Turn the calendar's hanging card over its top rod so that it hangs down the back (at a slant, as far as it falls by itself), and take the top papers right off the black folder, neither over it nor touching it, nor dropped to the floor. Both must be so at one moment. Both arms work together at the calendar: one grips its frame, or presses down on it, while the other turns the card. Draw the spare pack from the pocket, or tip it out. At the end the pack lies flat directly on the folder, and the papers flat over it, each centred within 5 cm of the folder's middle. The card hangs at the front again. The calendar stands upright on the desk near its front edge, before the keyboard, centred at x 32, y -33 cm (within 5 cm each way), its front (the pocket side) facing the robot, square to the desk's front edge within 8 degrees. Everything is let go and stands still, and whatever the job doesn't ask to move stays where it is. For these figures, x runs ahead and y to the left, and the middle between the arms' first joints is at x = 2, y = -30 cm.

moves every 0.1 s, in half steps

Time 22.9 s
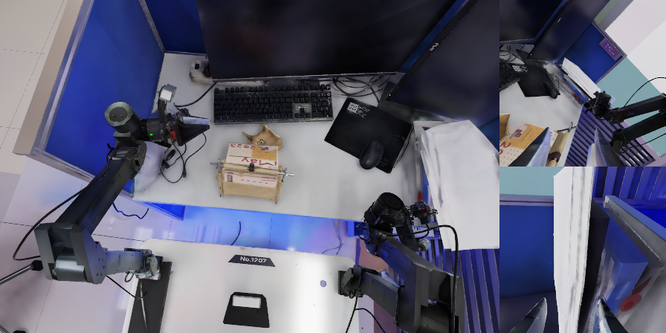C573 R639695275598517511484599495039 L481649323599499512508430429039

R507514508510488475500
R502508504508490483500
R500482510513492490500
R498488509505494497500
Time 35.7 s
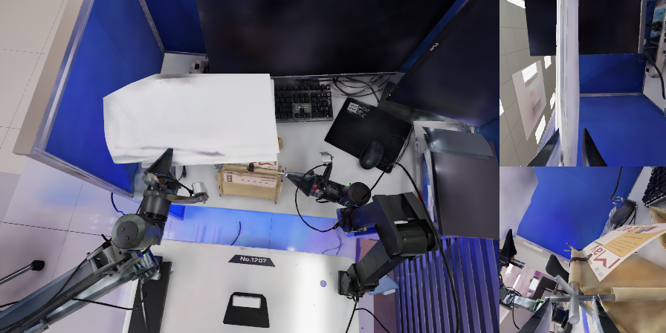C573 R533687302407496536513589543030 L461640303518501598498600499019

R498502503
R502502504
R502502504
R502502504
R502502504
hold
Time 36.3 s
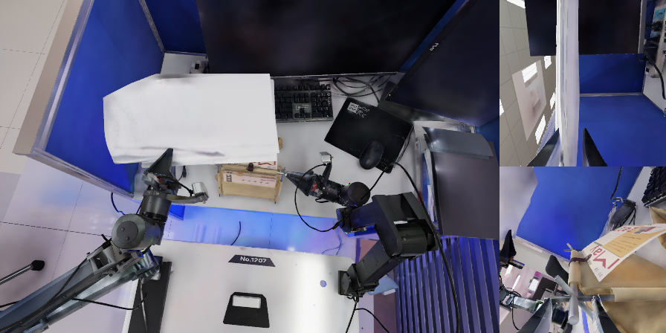C573 R533687302407496537513590543030 L461640303518501598498600499019

hold
hold
hold
R500500500500500500469
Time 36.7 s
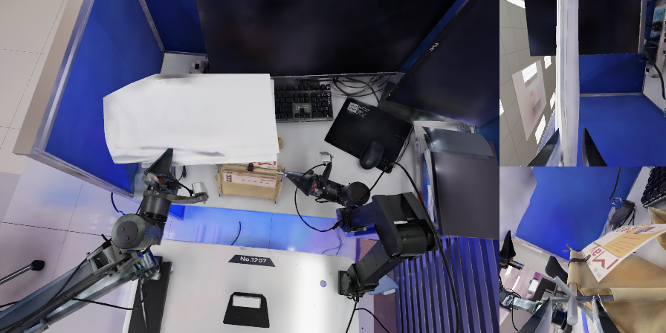C573 R533687303407496537513590542023 L461640303518501598498600499019

R500500500500500500469
R500500500500500500483
R500500500500500500492
R500500500500500500492
R500500500500500500492
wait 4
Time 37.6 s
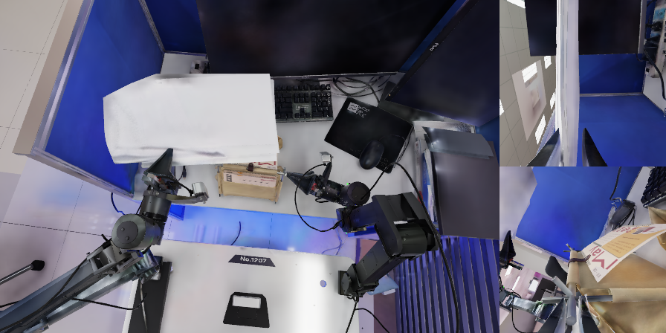C573 R533687303407496537513590542008 L461640303518501598498600499019

R505478497
R509458495
R515436491
R519426489
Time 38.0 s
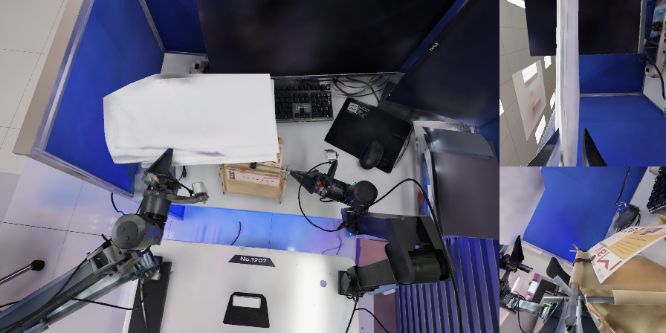C573 R535678302408496538514589543007 L461640303518501598498600499019

R533420488502518501493
R547426491502534501493
R561446500504554501493
R569462506507566501493
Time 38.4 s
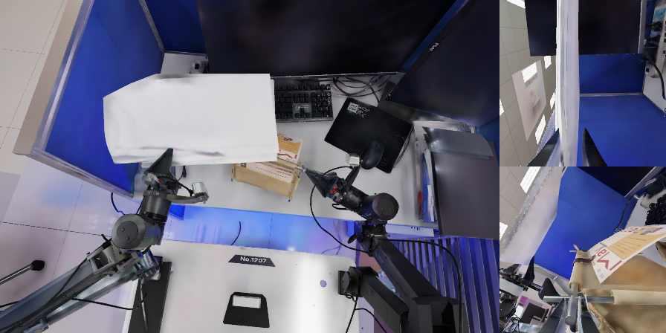C573 R544665299419494559524588541007 L461640303518501598498600499019

R575468508508570499493
R578466508510570497493
R582464506511570493493
R585464505509570489493
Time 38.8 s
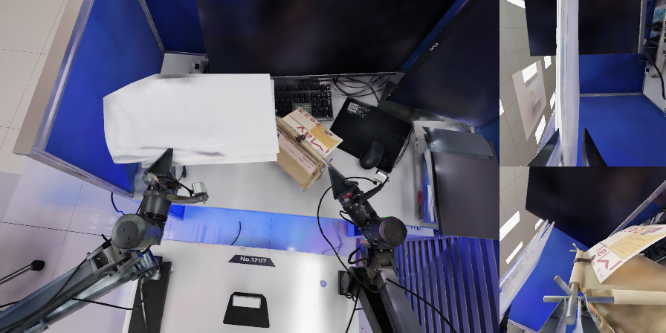C573 R559660300453493588543585530007 L461640303518501598498600499019

R587462502506568482493
R591456500507566478493
R596448497508564473493
R595446496506564469493
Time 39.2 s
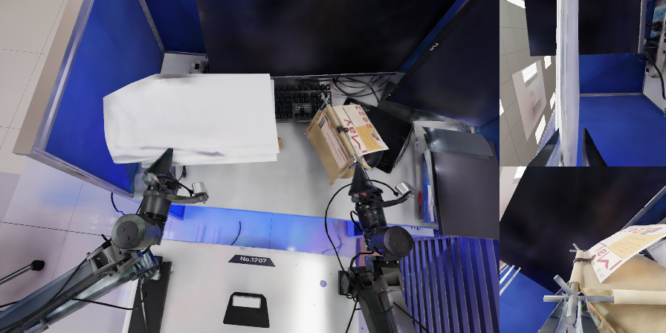C573 R576656300493497600564576507007 L461640303518501598498600499019

R595444493506564469493
R596440491508562468493
R596438491508562468493
R591436490508562468493
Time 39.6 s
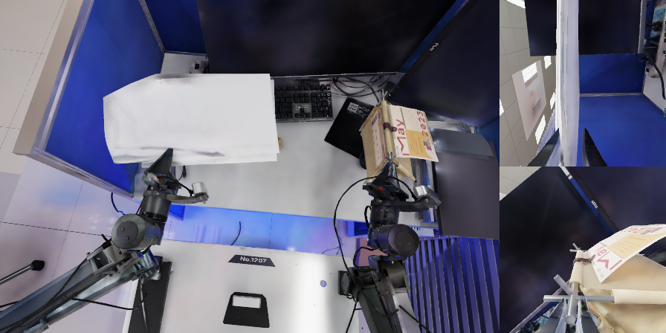C573 R593650299531497595576560477007 L461640303518501598498600499019

R588434488511558470493
R585432485512556471493
R565438488513542477493
R549444490512532481493
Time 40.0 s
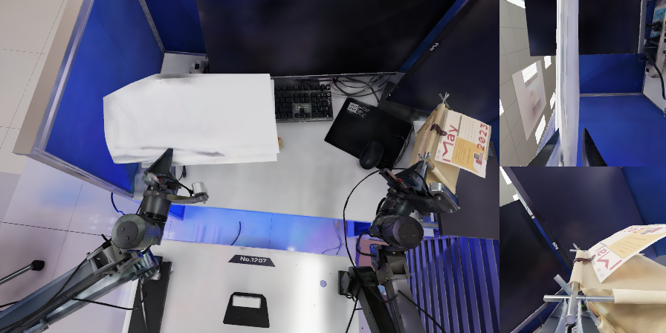C573 R608645297560489580574547451007 L461640303518501598498600499019

R522456494511516489493
R505464497512506494493
R500468497511500499493
R498472499511498499493
